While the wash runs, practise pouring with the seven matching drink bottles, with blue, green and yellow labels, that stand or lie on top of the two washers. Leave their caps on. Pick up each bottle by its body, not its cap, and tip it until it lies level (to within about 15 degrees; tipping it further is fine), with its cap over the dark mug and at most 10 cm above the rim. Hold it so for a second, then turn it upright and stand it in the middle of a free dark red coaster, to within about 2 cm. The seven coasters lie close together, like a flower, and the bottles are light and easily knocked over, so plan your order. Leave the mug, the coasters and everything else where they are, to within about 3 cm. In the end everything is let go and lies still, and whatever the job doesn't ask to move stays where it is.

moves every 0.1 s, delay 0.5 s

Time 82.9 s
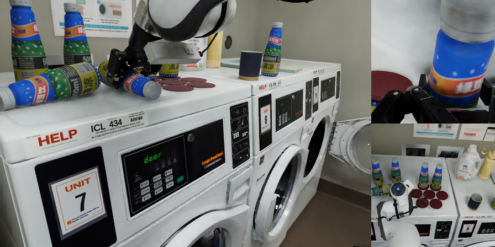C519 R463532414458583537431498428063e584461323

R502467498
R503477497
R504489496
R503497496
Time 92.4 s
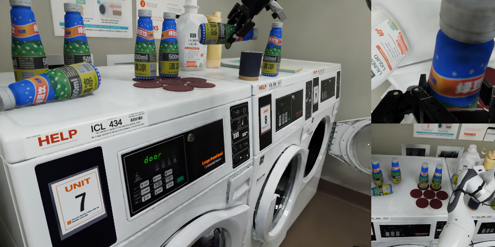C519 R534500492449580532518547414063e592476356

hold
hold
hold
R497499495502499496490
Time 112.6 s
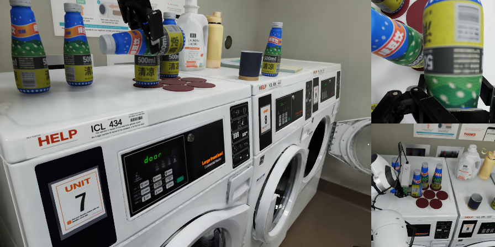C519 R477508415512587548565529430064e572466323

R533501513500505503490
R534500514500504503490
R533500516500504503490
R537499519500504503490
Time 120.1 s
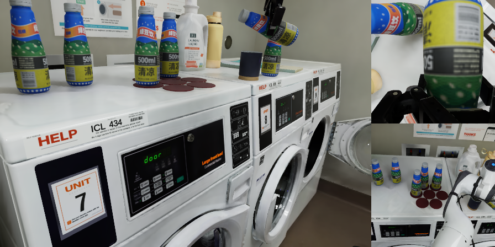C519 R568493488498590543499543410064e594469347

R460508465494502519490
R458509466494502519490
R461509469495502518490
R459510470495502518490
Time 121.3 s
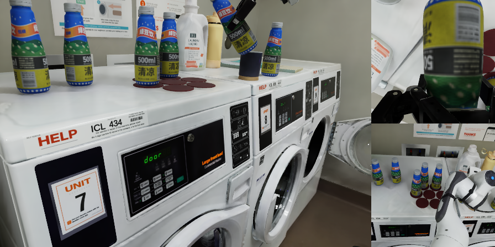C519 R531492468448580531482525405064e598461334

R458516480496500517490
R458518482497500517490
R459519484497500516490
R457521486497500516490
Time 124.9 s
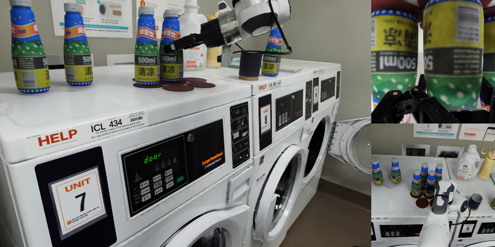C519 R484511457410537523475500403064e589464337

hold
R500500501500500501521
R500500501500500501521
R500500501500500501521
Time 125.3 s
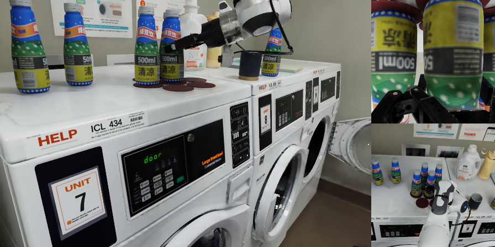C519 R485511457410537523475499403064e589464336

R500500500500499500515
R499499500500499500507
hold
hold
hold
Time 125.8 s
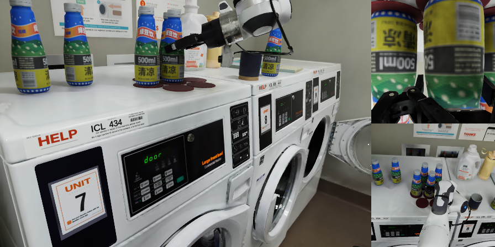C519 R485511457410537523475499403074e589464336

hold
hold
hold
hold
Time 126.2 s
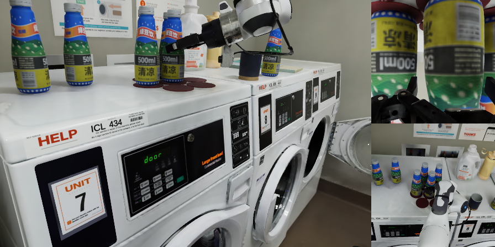C519 R485511457410537523475499403085e589464336

R507497499
R514494496
R521490489500501499500
R526489481499502498500
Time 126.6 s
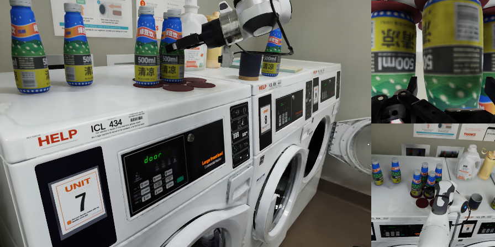C519 R485511457410537522476499403085e589464336

R525489471498502496500
R523489463497503495500
R517489455495505493500
R511489449494507492500
R505493457495507494500
R498494456495507494500
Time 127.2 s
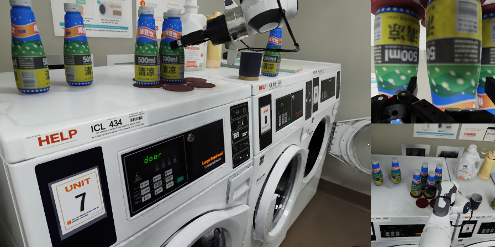C519 R489508456410536523475500403085e592462333

R494496456494508493500
R491496455494508492500
R483495454494508492500
R478494456495509493500
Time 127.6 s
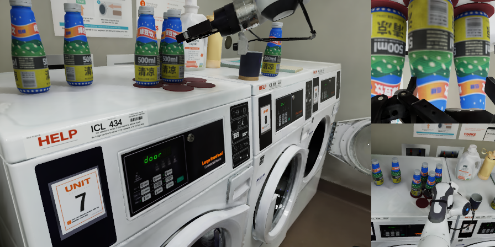C519 R493503446412542524473500404085e597458325

R475495459495509493500
R482497471497508495500
R478498476497508496500
R474499479497508496500
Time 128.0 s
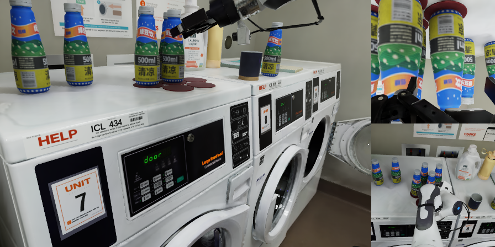C519 R490500434416549526469497405085e601456317

R467498478497508495500
R473498483498507497500
R466498489498507498500
R461498495499508498500
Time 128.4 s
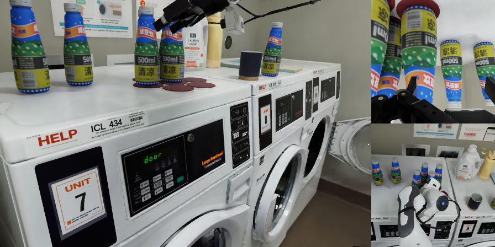C519 R482498422421555528465496406085e602455312

R452498497499509498500
R458498500499507500500
R454498506499507501500
R452499512500507501500
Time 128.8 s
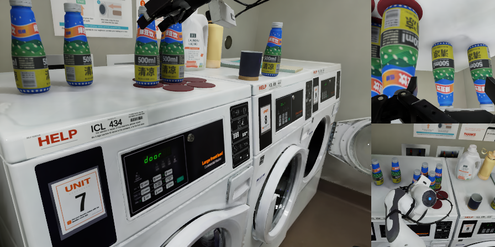C519 R474497415426560530461497408085e601455311

R446498515500508501500
R453498512500507503500
R452499516500506504500
R454500518501506504500
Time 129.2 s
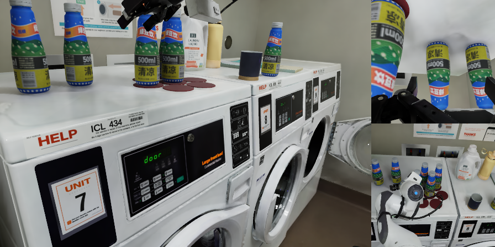C519 R465498412431564533456498410085e597456313

R455500520502506504500
R460499517501505504500
R464499516501505505500
R469499516502504505500
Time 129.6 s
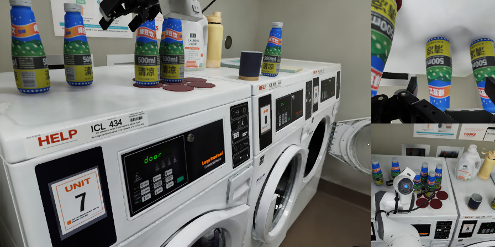C519 R455499414434565538450500413085e590458319

R472498514502504505500
R475498512502503505500
R477497510501503504500
R479497508501502504500
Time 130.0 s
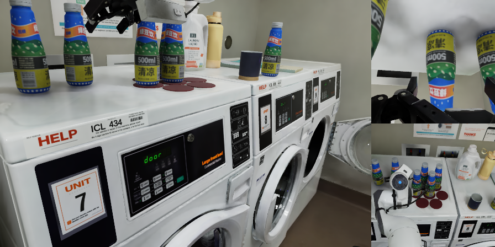C519 R447501418436565541446501416085e584461325

R480497507501502504500
R481498507501502504500
R481498507502503504500
R483497506501502504500
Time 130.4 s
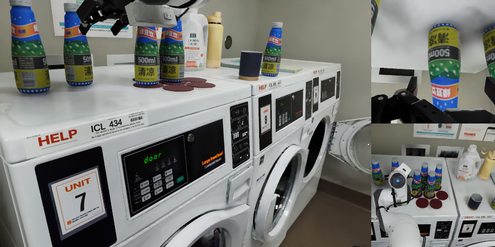C519 R442502421436563544444502417085e579464328

R484497504501502504500
R486496502501501504500
R487495501501501504500
R488496500500501504500
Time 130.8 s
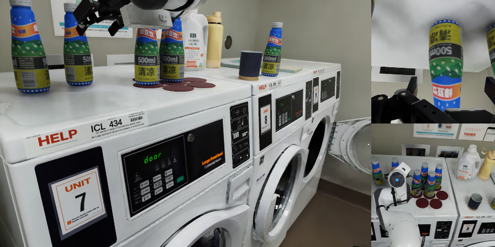C519 R440502423436562545443502418085e577465330

R489496500500501504500
R490497501500501503500
R493499501
R496499501
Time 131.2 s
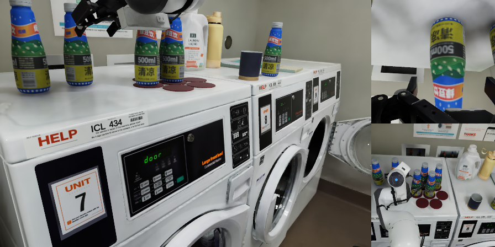C519 R438503424437562547443503418085e576466330

hold
hold
hold
hold
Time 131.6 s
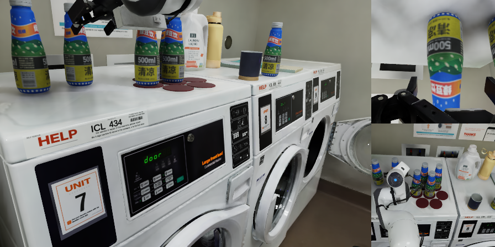C519 R436502424435560547442501419085e575467331

hold
hold
R495505504
R489510508
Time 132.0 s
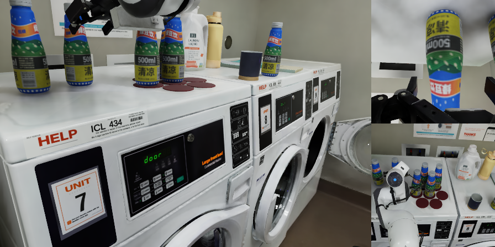C519 R435502425435559547442501419085e574468331

R479517516
R470522522
R467523525
R466521525
R471516521
R476511518
R483507513
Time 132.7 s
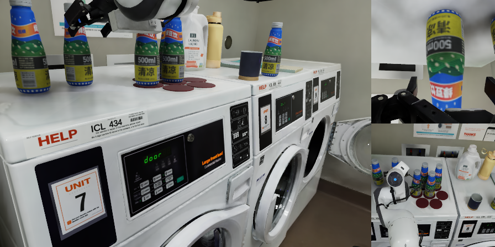C519 R433504426435559547442501419085e571470333

R488504510
R493501507
R496500505
R498500504
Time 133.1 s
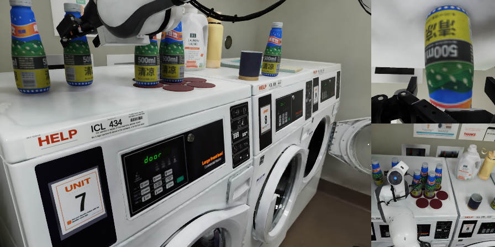C519 R425511432435559547442500419085e564478338

R499500503
R500501502
R500502502
hold
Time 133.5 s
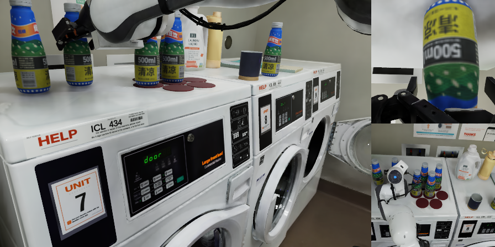C519 R421512434434558547442500419085e561482341

hold
hold
hold
R500500500500500500460
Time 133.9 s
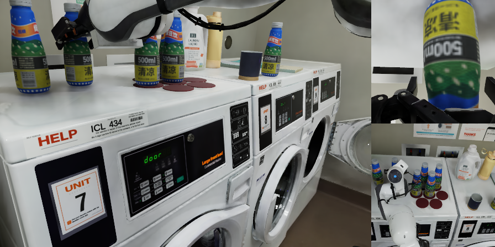C519 R421512435434559547441500419085e560483341

R501500499500500500460
R501499499500500500460
R501500499500500500460
R501500499500501500460
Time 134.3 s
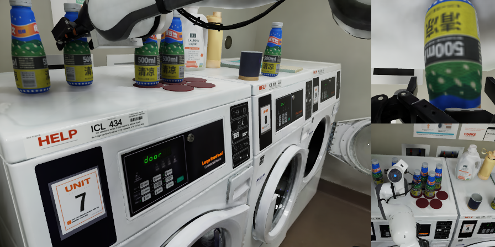C519 R421512435435560547441500419085e560483341

R501500499500501500460
R501500499500501500460
R501500500499501501460
hold
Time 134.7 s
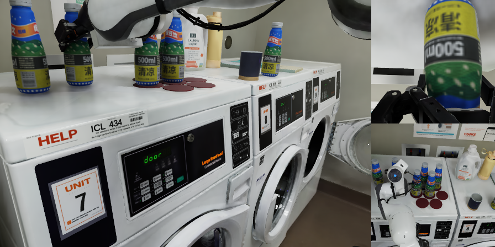C519 R421512435435560547441501419064e559483341

hold
hold
hold
R501494499
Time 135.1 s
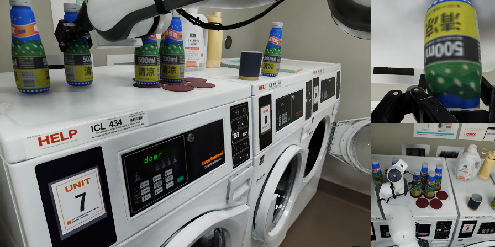C519 R421512435435559548441502419063e559483341

R501489499
R501479499
R501469499
R501473499
R501480498
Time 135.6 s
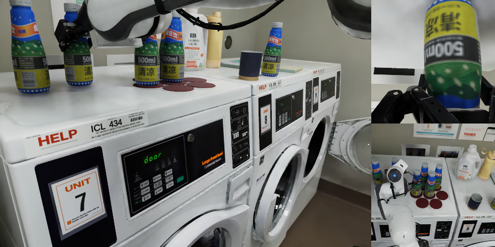C519 R421512435435559548441501419063e559483341

R499489497
R498496497
R498497497
R498497497
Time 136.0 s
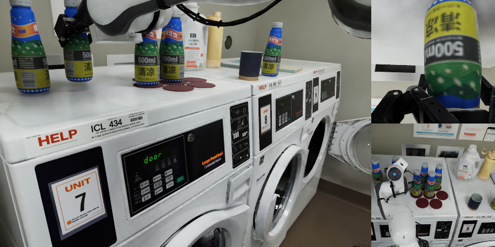C519 R421508436435559548440501420063e559483341

R498497497
R499497498
R499499500
hold
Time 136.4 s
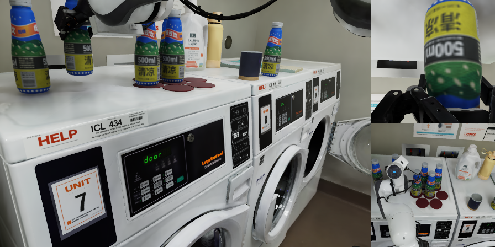C519 R421505436436559549440501420063e560483341

hold
hold
hold
R508497495498500501490
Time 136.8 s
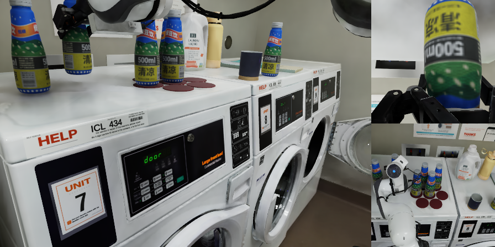C519 R421504435435559548440500420063e560483341

R516493488495500502490
R527489479492501503490
R538486472490502503490
R544486467489502503490
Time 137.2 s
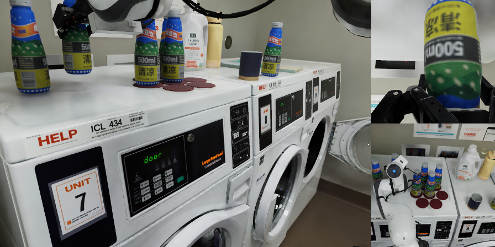C519 R421504435435559548440500420063e560483340

R550488465488502504490
R555491465487503504490
R558493466487503504490
R548498473491503502490
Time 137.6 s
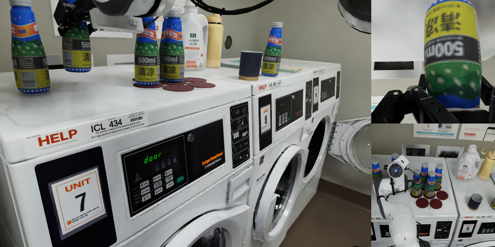C519 R422502433434560545440494420063e562480340

R550499476491503502490
R552500479490504503490
R557499480487504504490
R549500485491504502490
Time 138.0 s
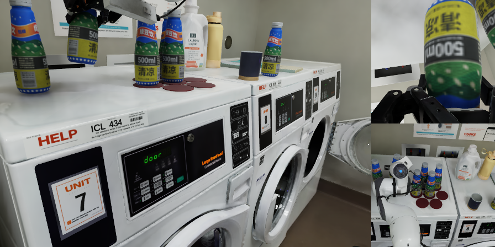C519 R432496426431561538440481422063e572471335

R552500488490504502490
R554500490489504503490
R559501492487505505490
R550502495490504503490
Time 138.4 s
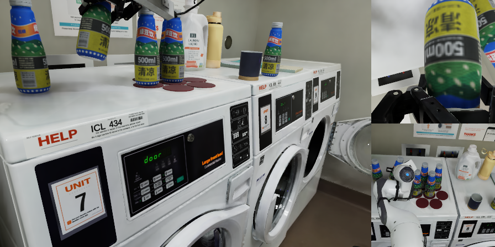C519 R442492421428562533440469426063e581464329

R552503499490505503490
R553504503488505504490
R558505507487505505490
R549506507490505503490
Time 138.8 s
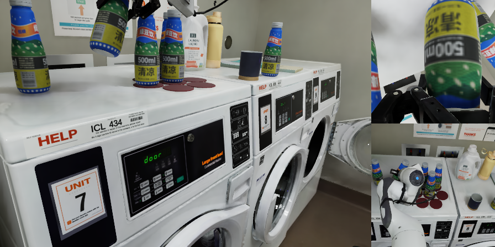C519 R453490419426561527440458432063e588459323

R549506510490505504490
R548506512488505505490
R552507516487505506490
R545508514490505504490
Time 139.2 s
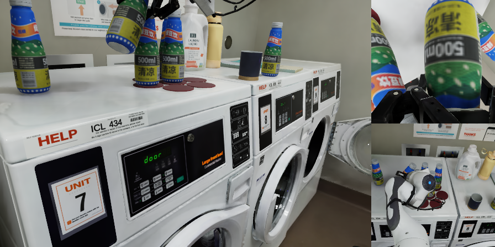C519 R465488419423560522442447438063e594457319

R545508517490505504490
R543509518488505505490
R547509523487505506490
R540509519490505504490
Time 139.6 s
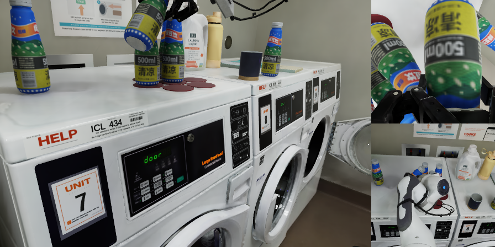C519 R476487423420557517444438446063e598456317

R539510523490505504490
R537510525489504505490
R540511530487504507490
R533511528489504505490
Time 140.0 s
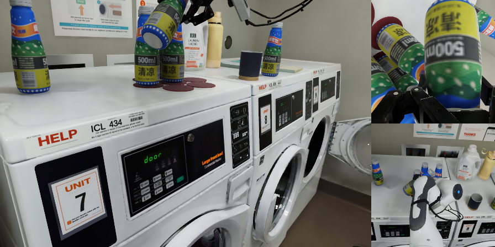C519 R486487429417554513446429454063e600456317

R533510533489504505490
R532510535489504505490
R535510539488505506490
R529510533490504504490
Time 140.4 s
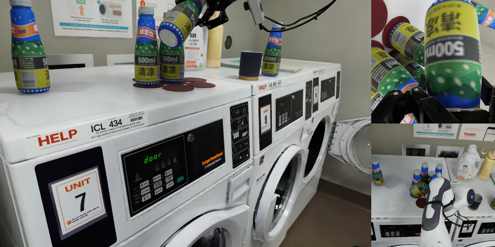C519 R496488434414550510450422462063e602456319

R530511535489504505490
R531510536488504505490
R535511540487504507490
R530511534489504504490
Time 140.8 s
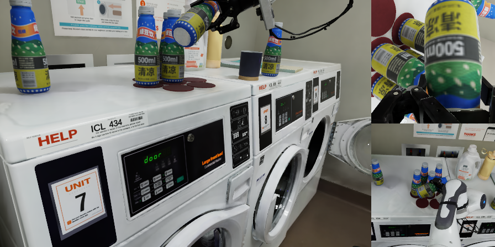C519 R505489441411545507455416470063e602457323

R531512535488505505490
R531511536487505505490
R535511539485505506490
R530511533487504504490
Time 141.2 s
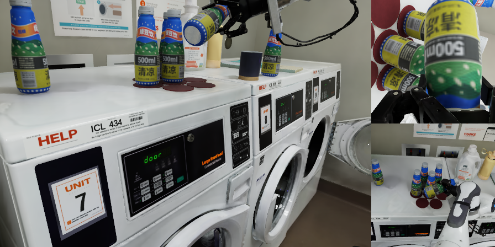C519 R513490449408540505460411477063e602459329

R531512534486504504490
R529511533486504504490
R529510532486504505490
R526510528487504503490
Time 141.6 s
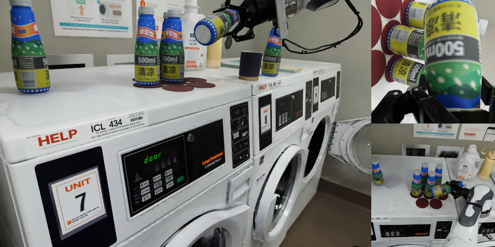C519 R521491458406533503466407485063e601462337

R523510525488504502490
R520509522489504502490
R518508519489504501490
R517508517489503501490
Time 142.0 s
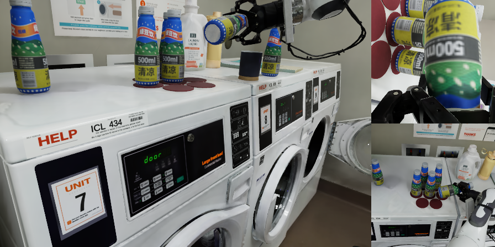C519 R528492465404527502472404492063e602465344

R516509516490503500490
R515508514491503500490
R514509514491503500490
R514508513491503500490
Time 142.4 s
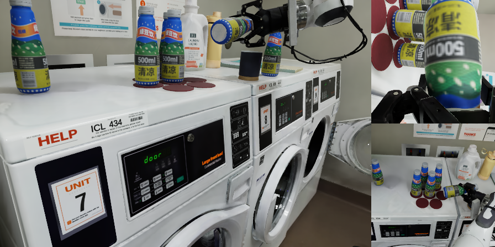C519 R533493471403523501477403497063e603469350

R515509513490503500490
R513508512491503499490
R511508510491503499490
R509508508492503499490
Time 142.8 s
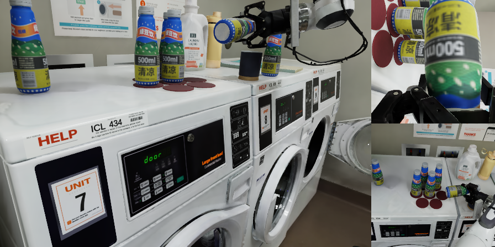C519 R536494473402521501479402500063e603471353

R508507507492503499490
R509507507492503498490
R509507507493503498490
R508507506494503498490
